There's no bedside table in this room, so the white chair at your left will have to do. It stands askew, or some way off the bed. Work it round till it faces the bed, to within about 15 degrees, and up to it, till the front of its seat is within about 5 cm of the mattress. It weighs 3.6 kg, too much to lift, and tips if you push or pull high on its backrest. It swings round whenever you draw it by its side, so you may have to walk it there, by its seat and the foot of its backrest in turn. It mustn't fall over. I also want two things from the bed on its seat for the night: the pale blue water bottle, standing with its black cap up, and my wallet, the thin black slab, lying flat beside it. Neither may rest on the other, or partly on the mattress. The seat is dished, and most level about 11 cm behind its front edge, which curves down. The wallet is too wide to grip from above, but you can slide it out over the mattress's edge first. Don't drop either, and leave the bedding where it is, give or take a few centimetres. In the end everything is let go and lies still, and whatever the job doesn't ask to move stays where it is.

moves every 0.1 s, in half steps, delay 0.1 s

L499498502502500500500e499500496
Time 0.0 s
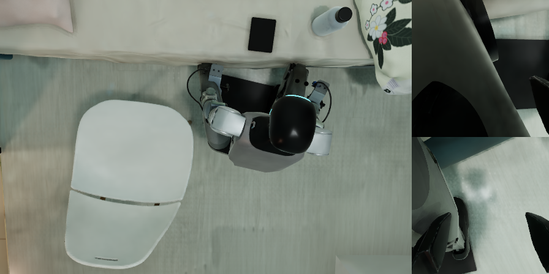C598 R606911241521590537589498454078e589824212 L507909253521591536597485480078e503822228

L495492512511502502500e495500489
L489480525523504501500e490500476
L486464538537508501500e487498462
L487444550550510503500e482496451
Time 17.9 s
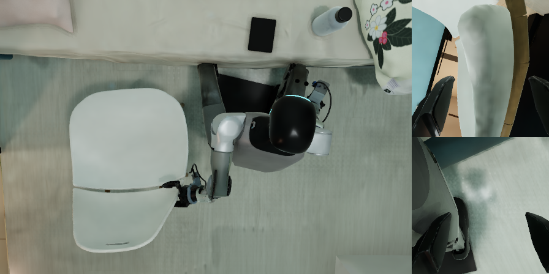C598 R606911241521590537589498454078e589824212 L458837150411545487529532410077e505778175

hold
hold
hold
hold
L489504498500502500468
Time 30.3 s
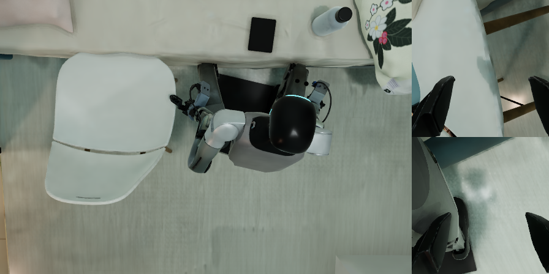C598 R606911241521590537589498454078e589824212 L470860245442567546563573475077e490804193

L550462677559502482500e507566581
L555446670559502480500e510556584
L554434660557502478500e513546583
L553424646553502479500e515538583
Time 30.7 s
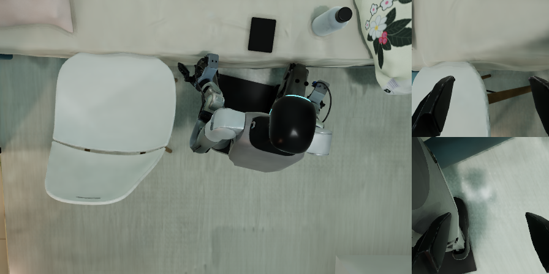C598 R606911241521590537589498454078e589824212 L480851276450552569571570499077e491815207

L548420626549502480500e518528578
L544420607545502481500e518520568
L537428586538502485500e516512558
L530438565530502487500e513508546
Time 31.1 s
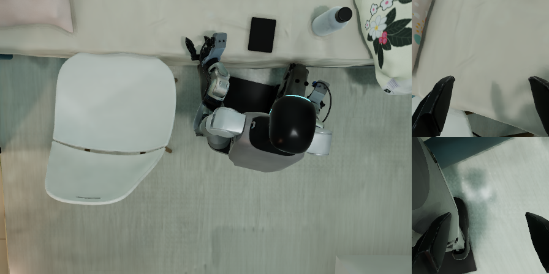C598 R606911241521590537589498454078e589824212 L487839296455537581578560516077e494819219

L520456542520502491500e509504531
L511474522511502493500e504502516
L507484513507502496500
L509486510505502497500
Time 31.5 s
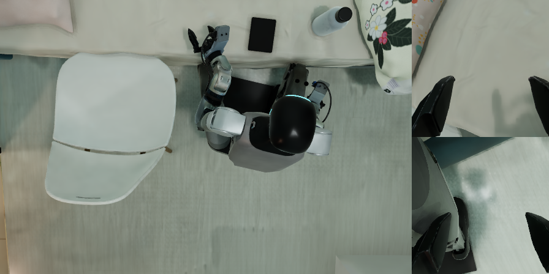C598 R606911241521590537589498454078e589824212 L489835300456534583580557519077e495820223

L509486510505502497500
L509486510505502497500
L509484510507502496500
L506488509
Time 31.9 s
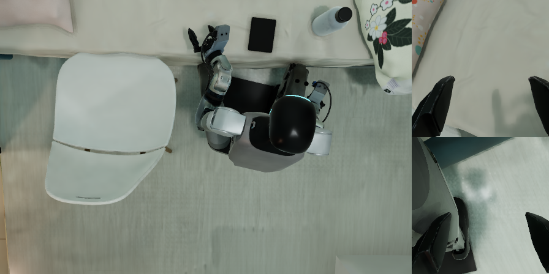C598 R606911241521590537589498454078e589824212 L489835300456533584580556520077e495820223

L503492505
L503496503
hold
hold
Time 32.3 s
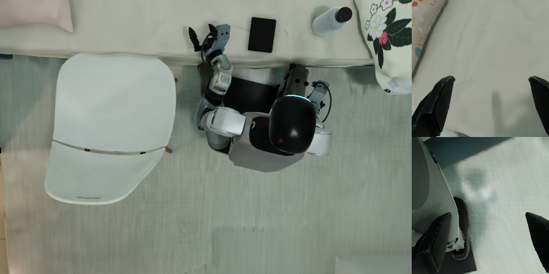C598 R606911241521590537589498454078e589824212 L490834301457532584581555520077e495820224

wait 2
L500502502e503502505
L504510509497498497500e509502512
L507522519492496494500e518506524
L513536528489494488500e527506537
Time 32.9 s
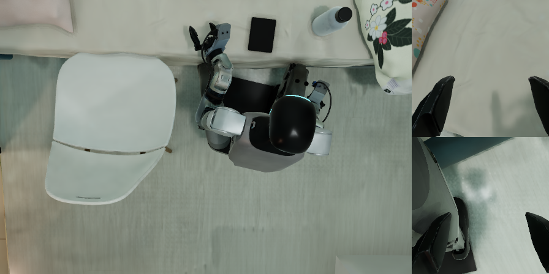C598 R606911241521590537589498454078e589824212 L490834303457533584582554520077e496821225

L520548532484492483500e533506544
L532558538479492480500e539502552
L545562541476494475500e547498559
L561566539473498472500e551492560
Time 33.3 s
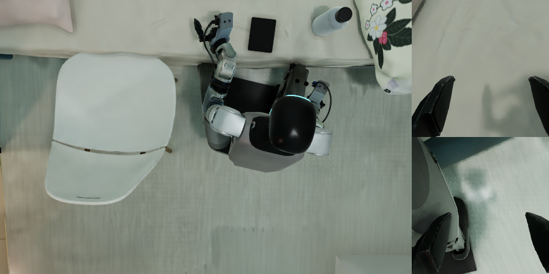C598 R606911241521590537589498454078e589824212 L495840310458543580586547520077e502821234

L579566537470502468500e555486561
L598562532467506467500e558478562
L615554526467510465500e561472559
L627546515467514465500e560466554
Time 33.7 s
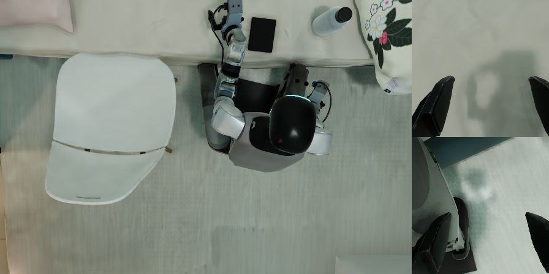C598 R606911241521590537589498454078e589824212 L512850319472564571595529512077e514817246

L633534506467518467500e557462548
L635522497468520470500e553458543
L633512489471522474500e550458538
L621506482474522477500e544460529
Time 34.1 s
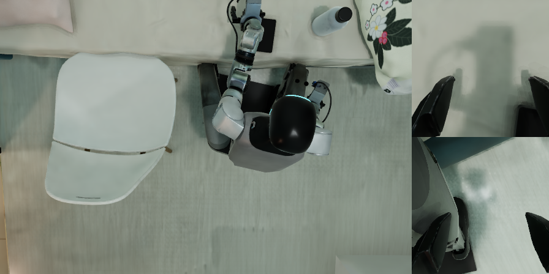C598 R606911241521590537589498454078e589824212 L535854320492579560599511499077e523811254

L604500478479520482500e536466520
L581496479485518487500e528472514
L556494485490512492500e519480510
L533494492495508495500e512488505
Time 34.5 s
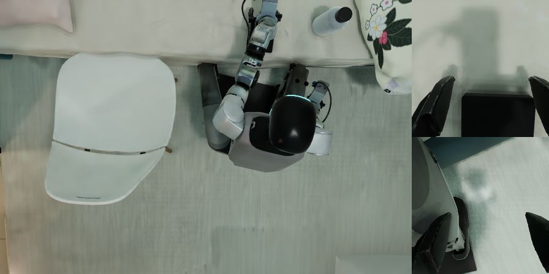C598 R606911241521590537589498454078e589824212 L548854317504585552599502490077e528806257

L520494497498506499500
L516492500
L513490501
L513490501
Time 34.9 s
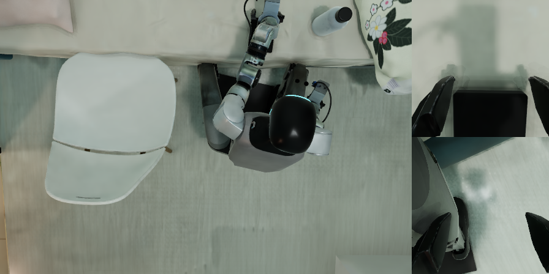C598 R606911241521590537589498454078e589824212 L549855316505586550599501489077e529805258

L513490503
L509490504
L506494501
hold
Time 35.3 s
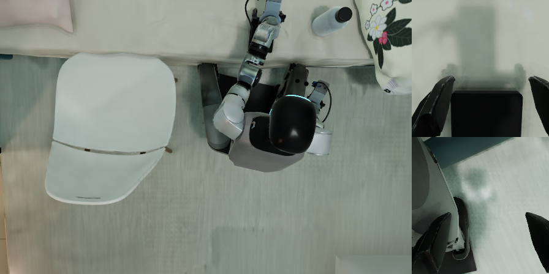C598 R606911241521590537589498454078e589824212 L550854317506586550599500489077e529805258

hold
hold
hold
L500514500500500500471
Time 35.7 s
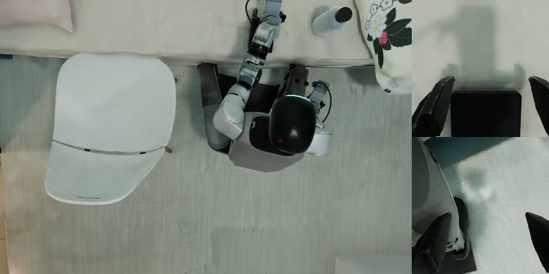C598 R606911241521590537589498454078e589824212 L551854317506586551599500488077e529805258

L498526500500500500471
L496534501500500500483
L493534504
L493534504
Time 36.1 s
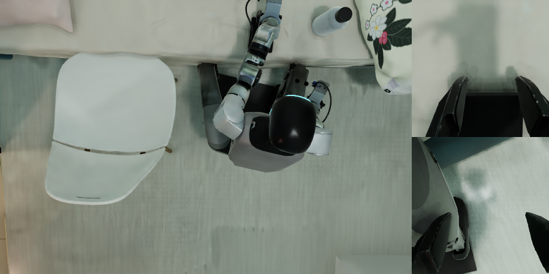C598 R606911241521590537589498454078e589824212 L551858316506586550599500487048e529805258

L493522504
L496510493502508500500
L498500482502518500500
L497498480502520501500
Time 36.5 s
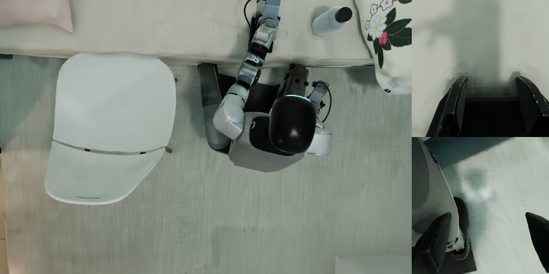C598 R606911241521590537589498454078e589824212 L551861315510586551599499483048e528806257

L502498473500522502500
L503500469499524502500
L502500473499520502500
L500502473499516502500
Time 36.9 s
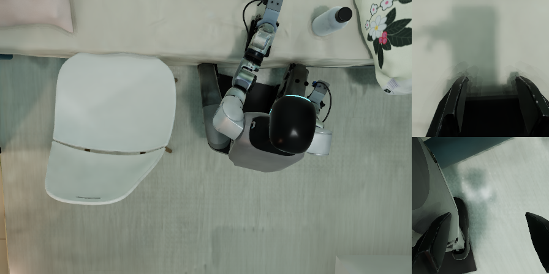C598 R606911241521590537589498454078e589824212 L551861312515585550596500472048e525811254

L497504472498512500500
L496504472498510500500
L496504472498508500500
L494504477499508502500
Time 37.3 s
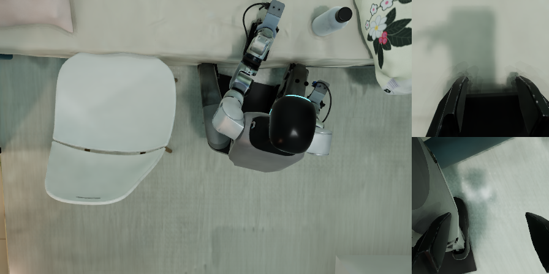C598 R606911241521590537589498454078e589824212 L552860307519585549593500464048e523814251

L494506483
L495506489
L496496499
L497486505
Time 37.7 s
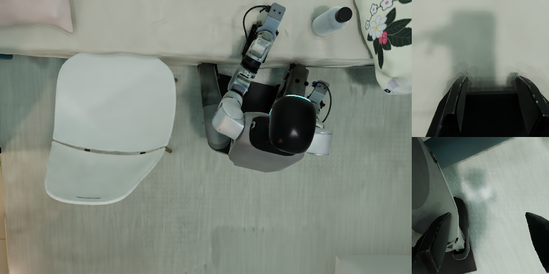C598 R606911241521590537589498454078e589824212 L552860306520585549592501461048e523814250

L500478510
L501474514
L499474515
L496482509
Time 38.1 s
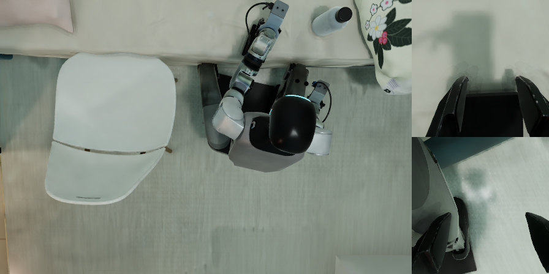C598 R606911241521590537589498454078e589824212 L554855307521585548592501460048e524813252

L495494503
L494502501
L494502501
L496502501
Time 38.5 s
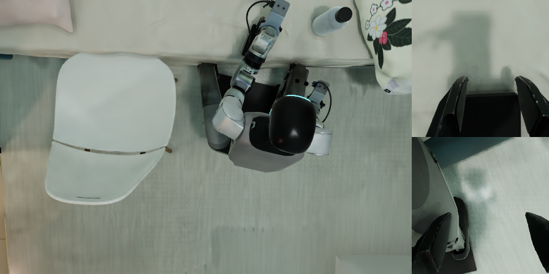C598 R606911241521590537589498454078e589824212 L554854308520586547592501460048e525812253

L497500503
L496500501
L496500501
hold
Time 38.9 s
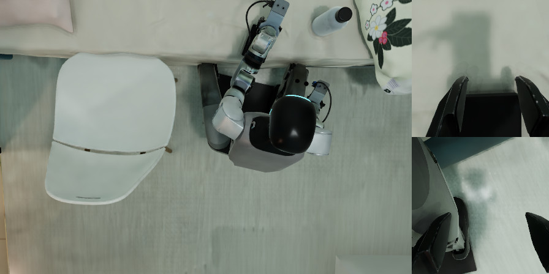C598 R606911241521590537589498454078e589824212 L553854308520586548592500461048e525812253

hold
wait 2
L494502501500498502500e498502499
L476504510507498511500e493504497
L451504520518498524500e483508496
